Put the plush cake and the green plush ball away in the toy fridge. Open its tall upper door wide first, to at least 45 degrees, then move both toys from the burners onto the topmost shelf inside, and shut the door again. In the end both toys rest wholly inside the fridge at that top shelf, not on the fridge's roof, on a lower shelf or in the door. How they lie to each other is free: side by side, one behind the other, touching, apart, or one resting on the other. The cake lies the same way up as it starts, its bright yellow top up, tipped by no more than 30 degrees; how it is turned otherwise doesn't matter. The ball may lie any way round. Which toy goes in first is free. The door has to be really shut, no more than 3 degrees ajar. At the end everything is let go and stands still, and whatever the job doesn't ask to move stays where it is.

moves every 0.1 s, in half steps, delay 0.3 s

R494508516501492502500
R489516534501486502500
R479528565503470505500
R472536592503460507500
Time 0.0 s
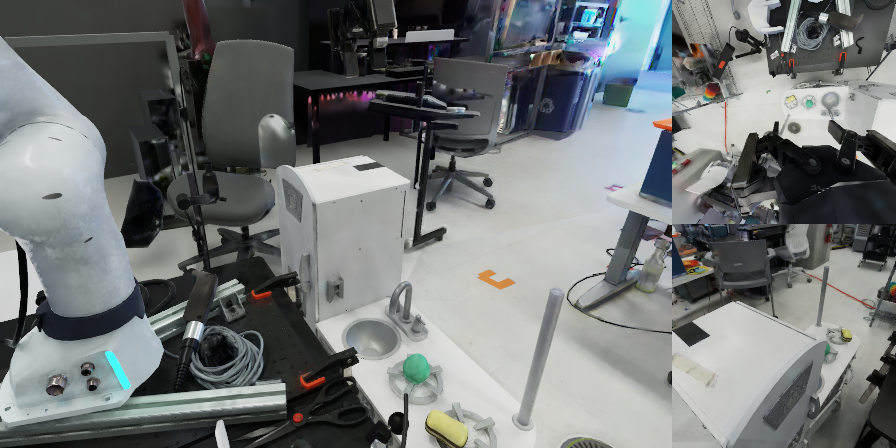C528 R514528415514597478461526588086e401466370

R467534610504452509500
R466530617504448509500
R465524620505446511500
R467520619505446511500
R467516619507446510500
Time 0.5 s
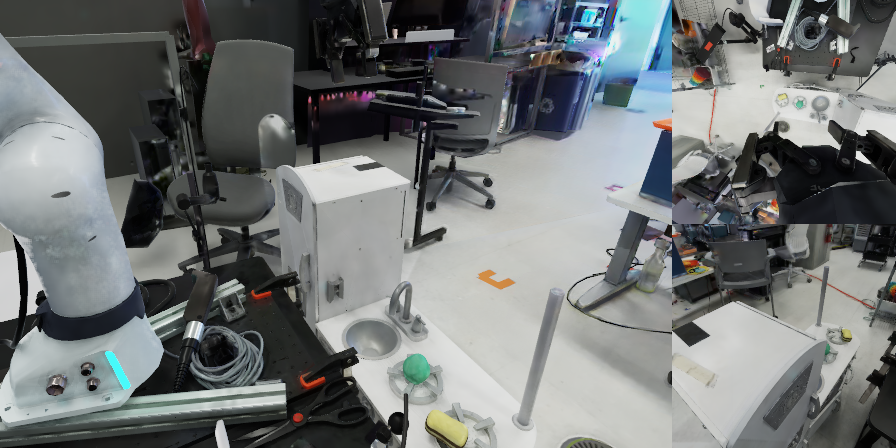C528 R509533430515597482441524577086e403466370

R468512621507444510500
R467514623507444510500
R468518625505444511500
R466528626505446511500
R464538627506446513500
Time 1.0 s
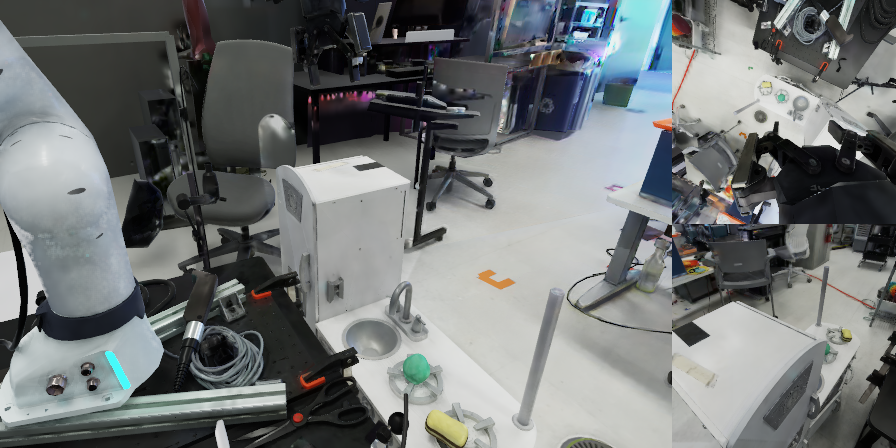C528 R502537449515598489419519556086e407465372

R463554625508446512500
R461564624508444512500
R460576622507446510492
R459584621507446510492
R459592616507448510488
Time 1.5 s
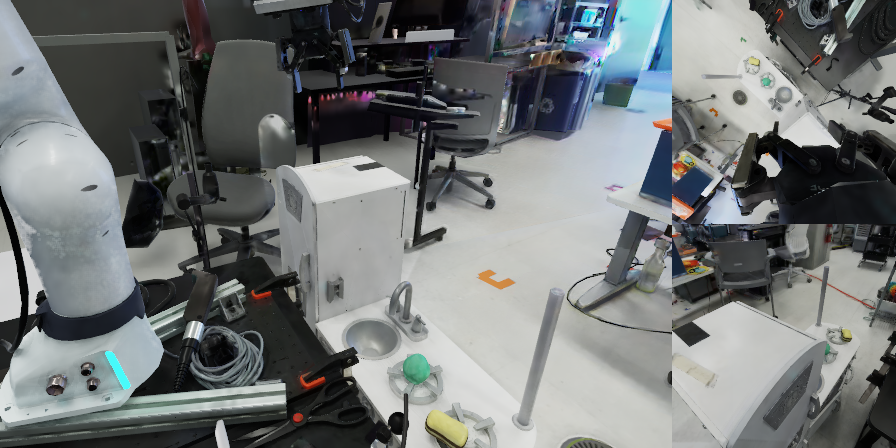C528 R494545470512599496404513526086e414465378

R459598612507450510494
R459604607505452511488
R460608604505454511493
R462610604505456511488
R464612603507456510493
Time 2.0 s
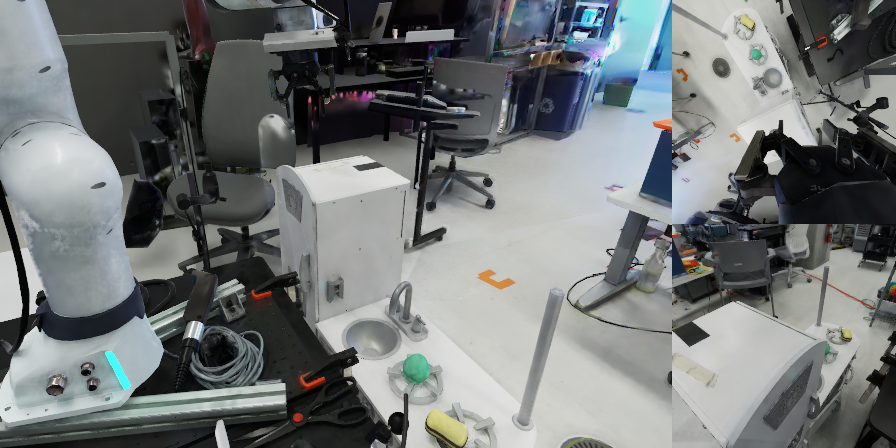C528 R486563490507600502400508494070e423466388

R468614597507458510488
R472616592506460508493
R479606578503468505492
R485596568502472504500
R491578557503478503494
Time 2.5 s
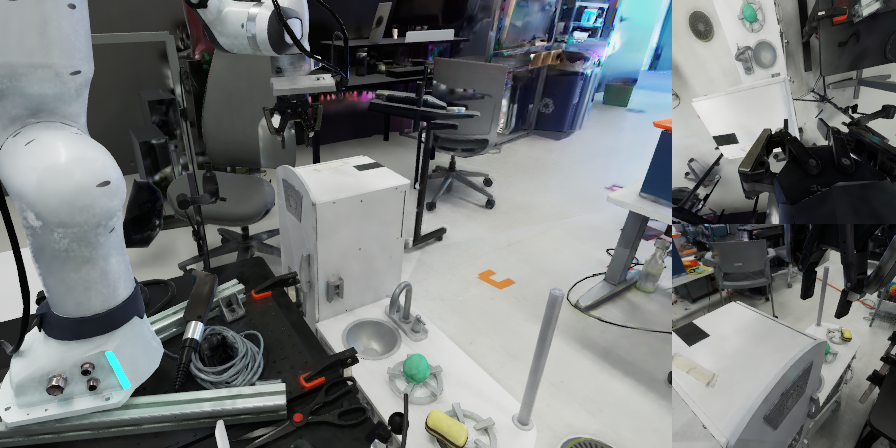C528 R477587507499600506406501466050e435472402

R497564546503484501500
R501546535503488501495
R504536527502492499500
R504518522504494498500
R505508520503494497500
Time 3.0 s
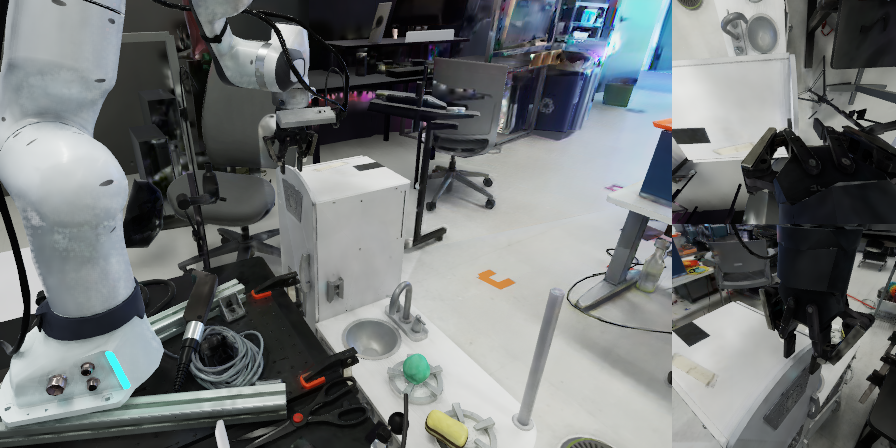C528 R473604514495600506411498455043e443479412

R506498517503494497500
R505496515
R504494514501496497460
R506496513501496497460
R505498511501498497461
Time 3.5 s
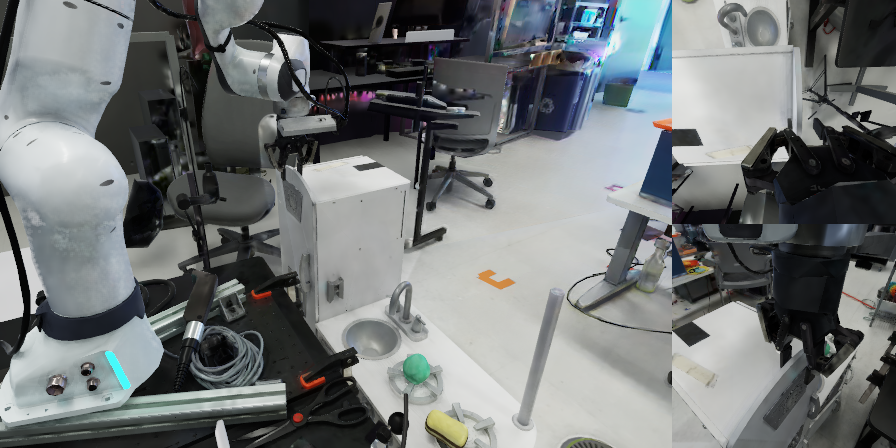C528 R473607516495600507411498454042e445481414

R503500507500498500470
R503502503500500500479
R500502500500500500489
R500502500500500500489
R500502500500500500489
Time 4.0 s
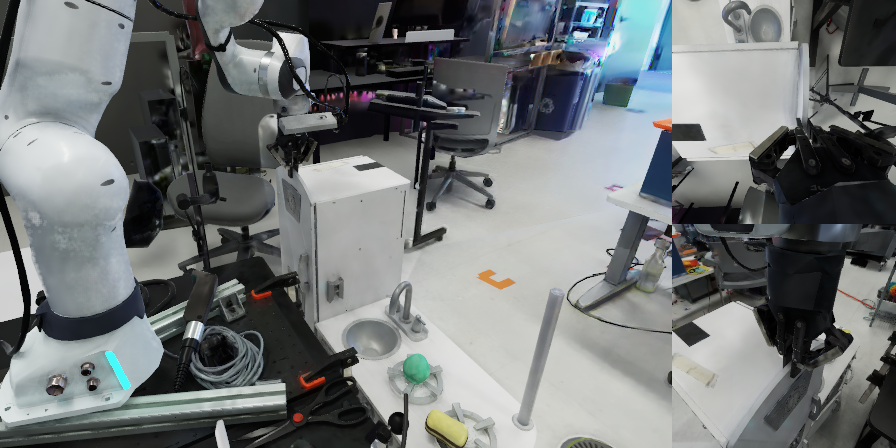C528 R474606517496600508412500453011e445481414

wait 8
R491502495500506500490
R485502492500514500490
R474502486500526500490
R459502479500536500490
R444502473501546502490
R431502470501552502490
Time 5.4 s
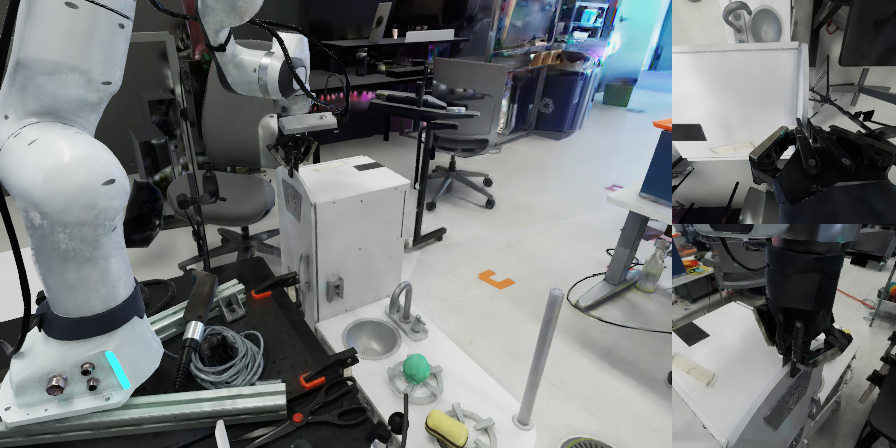C528 R474606517496600507411500455011e444481414

R421502473503558501490
R418502474503560501490
R413502479503560501490
R413502483503560501490
R414502489503560501490
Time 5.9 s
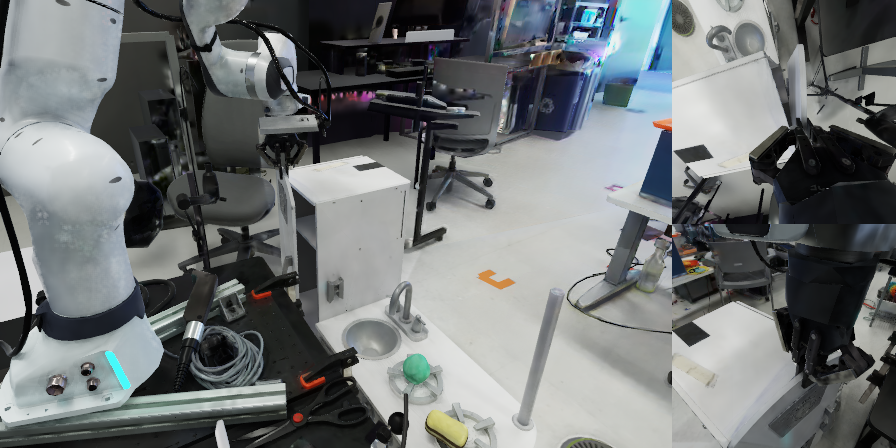C528 R467606514499600507402500480011e440479413

R413502494503558501490
R416502499503556501490
R418502503504556500490
R422502508504554498490
R427502510502552499490
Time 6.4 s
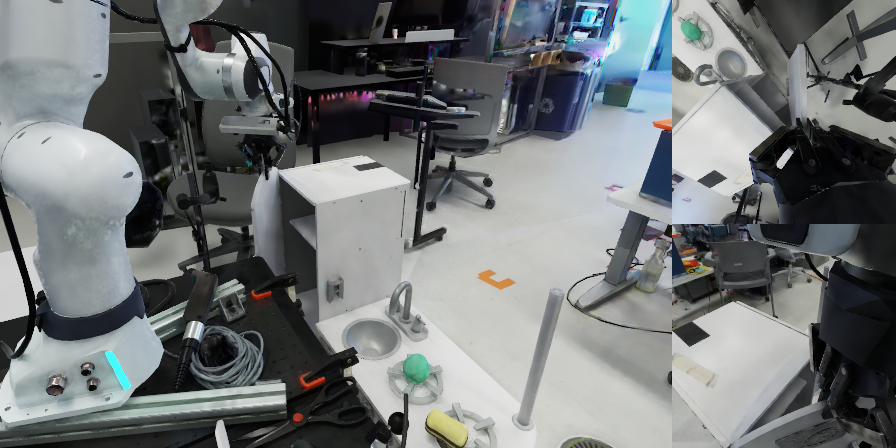C528 R453606513501600507402500522011e433476412

R442502507502542499490
R453502502500534500490
R467502495498520501490
R478502490498512501490
R483502488498506501490
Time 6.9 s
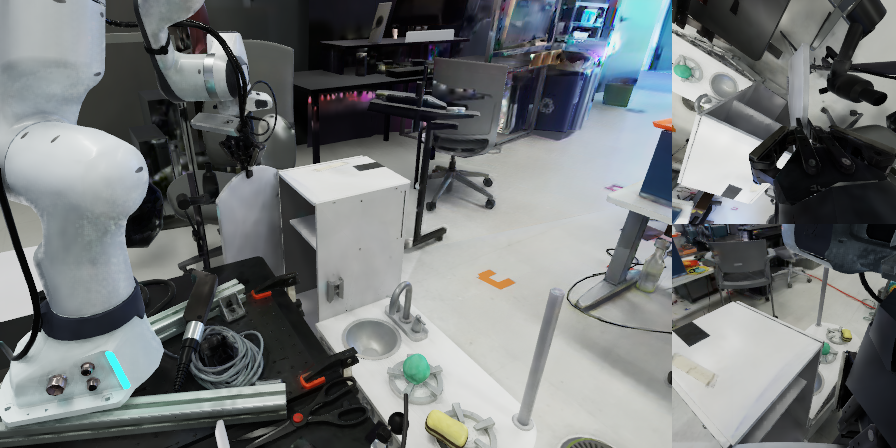C528 R443606517504600508413500550011e430476414

R485502487
R487502486
R487502486
R487502486
R487502486
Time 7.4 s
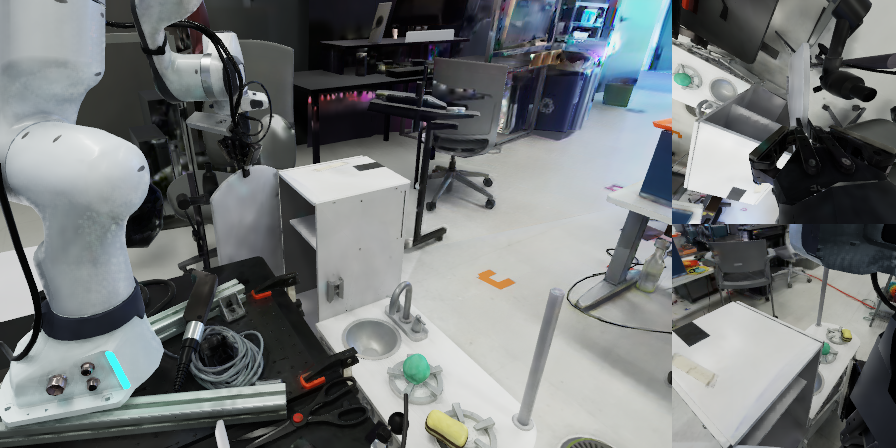C528 R442606518505600508415499553011e429476414

R487502486498502501531
R487502486498502501531
R489502485498502501530
R494500487498502501521
R503496492499502498512
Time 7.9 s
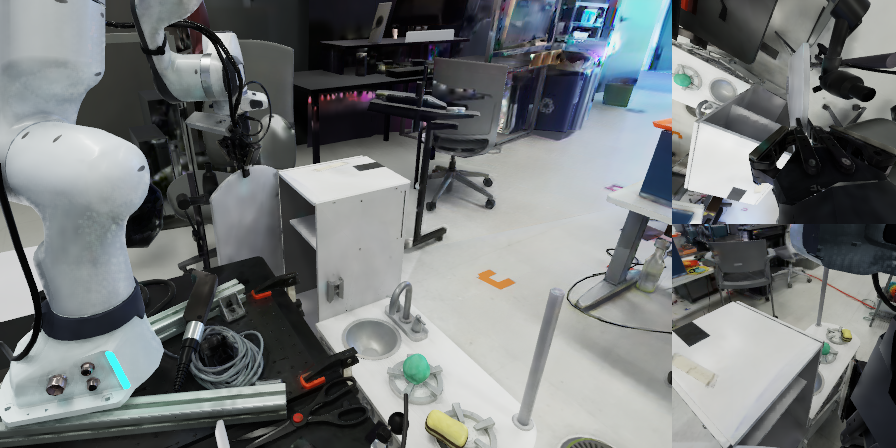C528 R441606518504600508415499553020e429476414

R508494494
R508492494
R508492494
R506494495
R506496495
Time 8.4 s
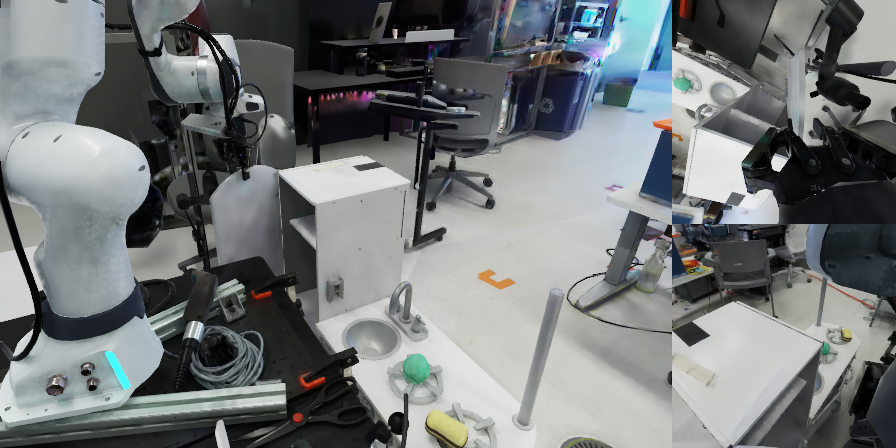C528 R439607517504600507416499554042e428476414

R505498497
hold
hold
R500486500
R498468501
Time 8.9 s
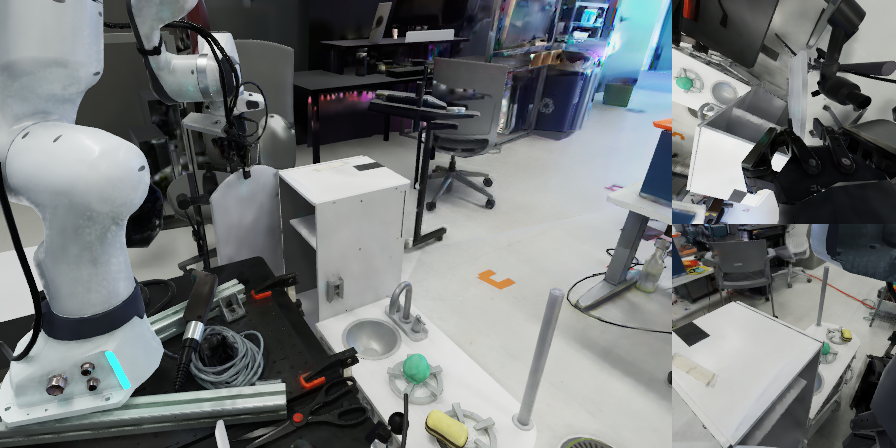C528 R440606516505600508416500554042e428476413

R499448498
R501432497
R508424485502502499500
R514422474504504498500
R532436441506506495513
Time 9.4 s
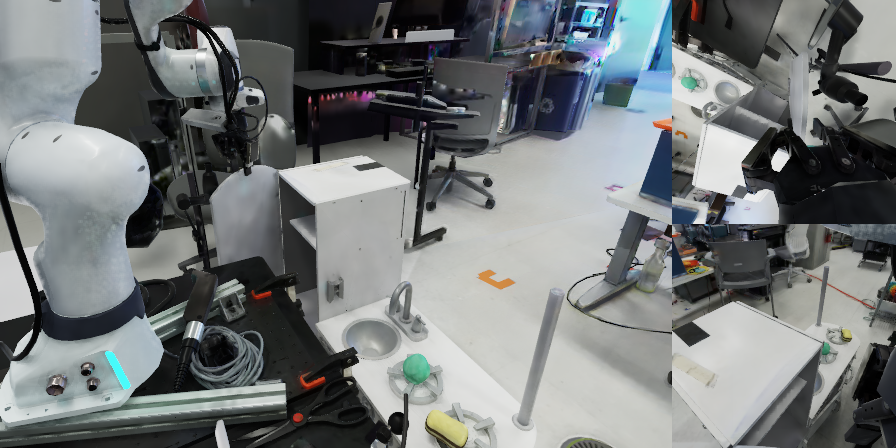C528 R441601515507600507416502554042e427474410

R549450411508510490513
R564474386509512487518
R577488376511514482509
R583506375512516479515
R584516377512516479507
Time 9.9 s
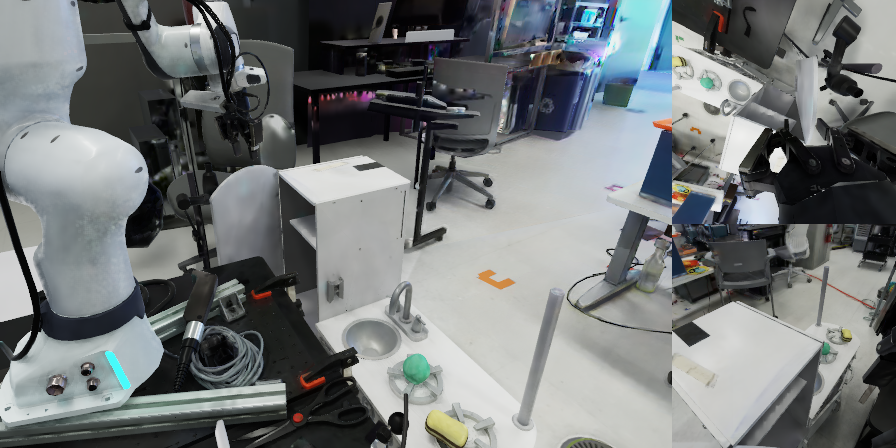C528 R449590505513599509419505559055e423469398

R584530386509516481513
R585538394508516483506
R588552409504516485512
R591562420502516486507
R593574435499516489508
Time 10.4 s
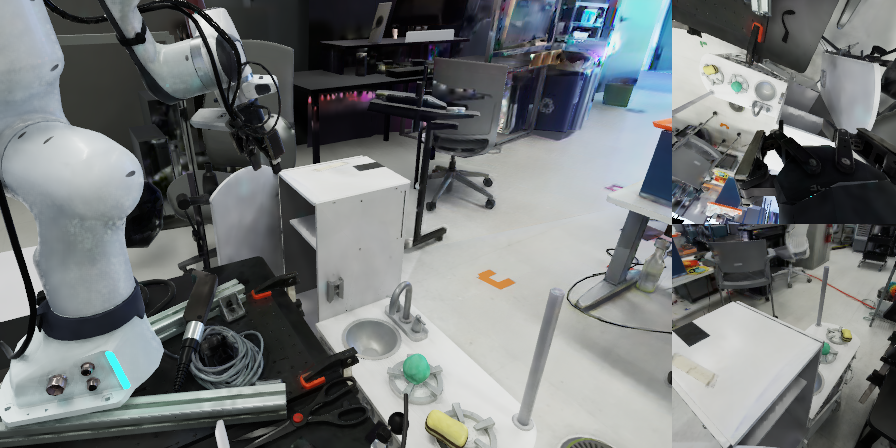C528 R467593481528596509428515567076e420465385

R593586448497516495500
R595598462497514499500
R596608473496514502500
R601614484495514504500
R604620491494514505500
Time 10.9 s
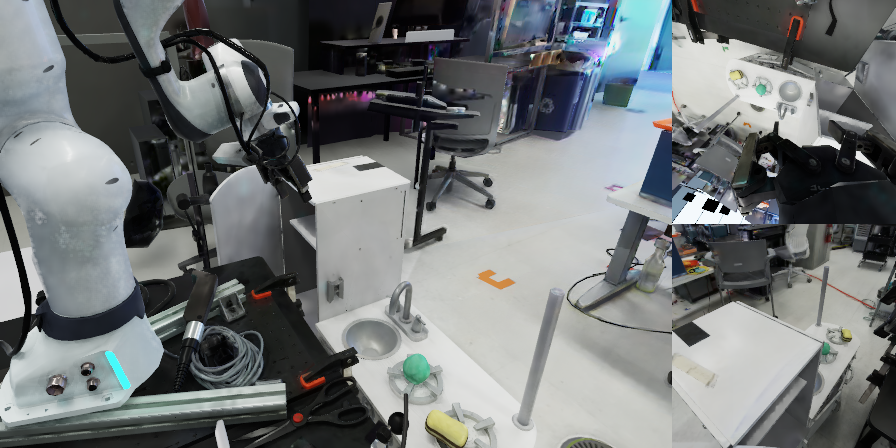C528 R486605463539592502438525574086e426467387

R607624497494512507500
R607628499497510508500
R607630499498510510500
R607632497500510509500
R607634497501510511500
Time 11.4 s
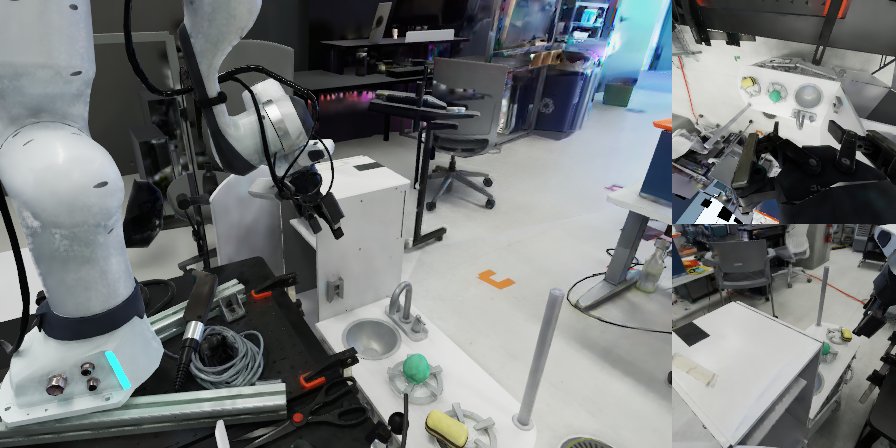C528 R502621455539592493445529578086e442473397

R607638497502508510500
R603640494506506513500
R602642492508504512500
R600644487511502515500
R598646483514502516500
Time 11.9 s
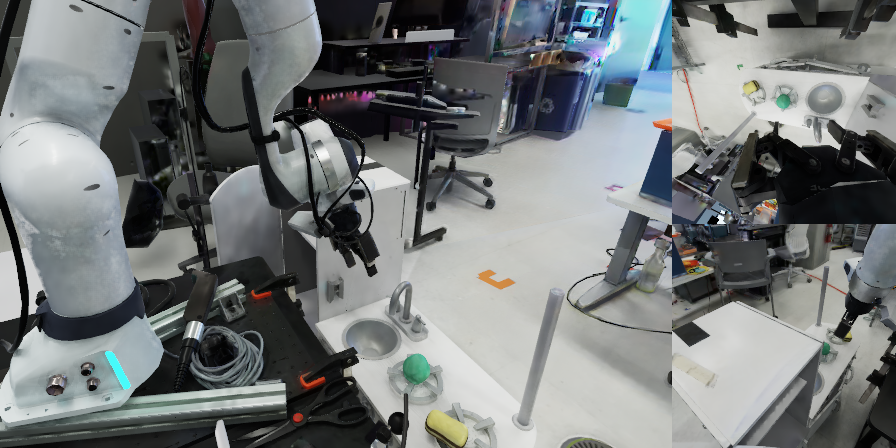C528 R521640448534593486452529583086e461487407

R588644486516500515500
R581642489517500514500
R562622500517498512500
R546602509516498510500
R530570521511496506500
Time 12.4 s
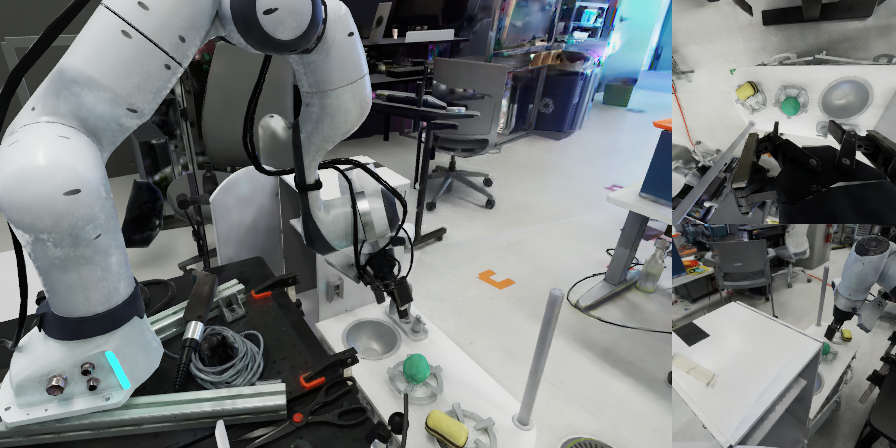C528 R539664439525596489454522586086e479506407

R517544527509496505500
R510528531508496503500
R505520529505496502500
R503518521505496502500
R501518517505496502500
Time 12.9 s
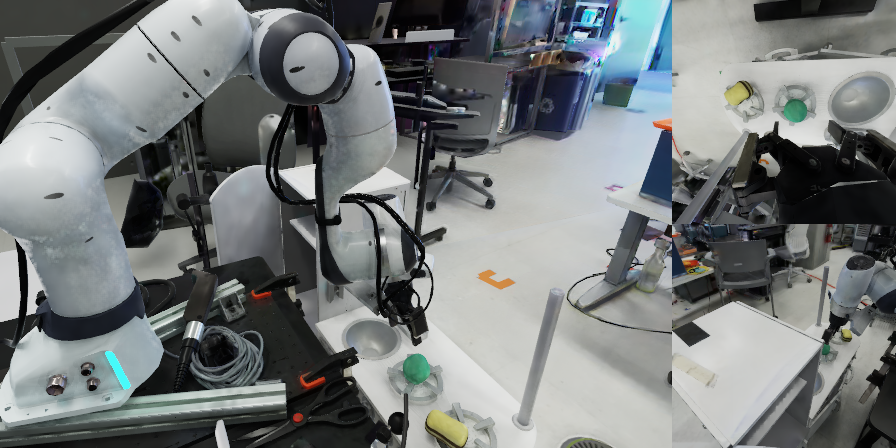C528 R544675438522597493454516587086e487518403

R500518515
R501514511
R501508506
R502502504
hold
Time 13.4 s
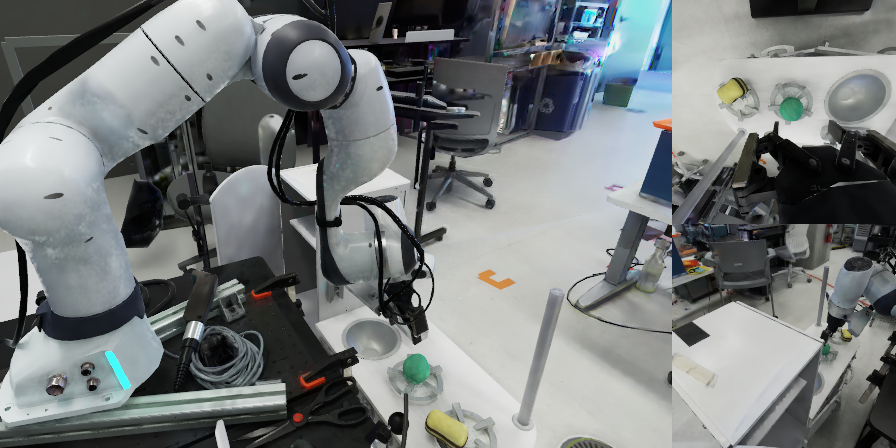C528 R545676440521598495453514587086e487519404

hold
hold
R499498498
R499498498
R499498498
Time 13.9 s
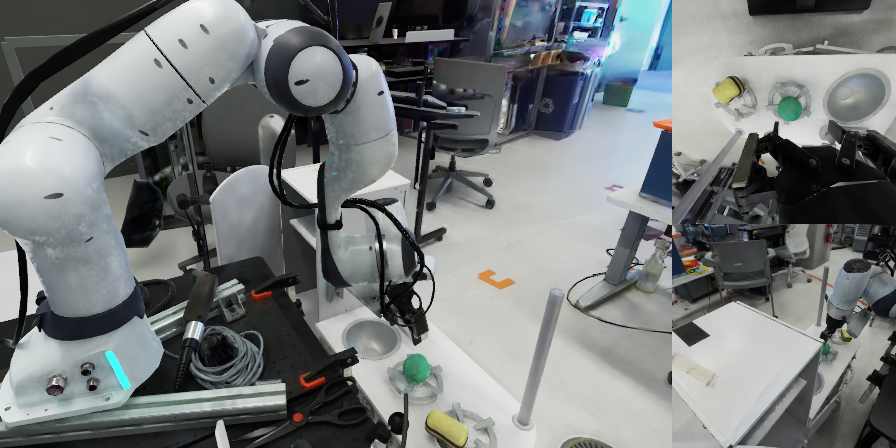C528 R545677441521598496452514587086e488521403

R499498498
R499498498
R499498498
R499498498
R498498496
R499498498
R499498498
R499498498
R499498498
R505514491502498504500
R513530485505494506500
R521562479510490511500
R531592477515488513500
R534608484514490511500
R532612494512492508500
R527600510509494505500
R523586520507496501500
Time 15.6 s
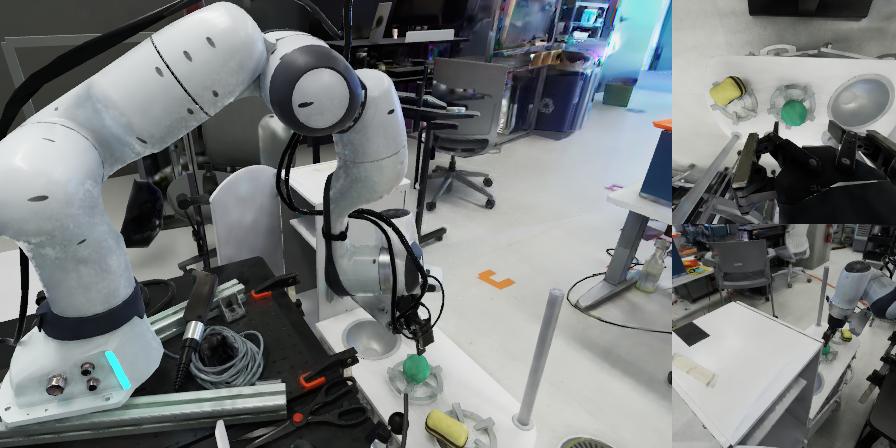C528 R547683436516599500448508585086e491526397

R519570526
R519558522
R515540517
R513528514
R510518511
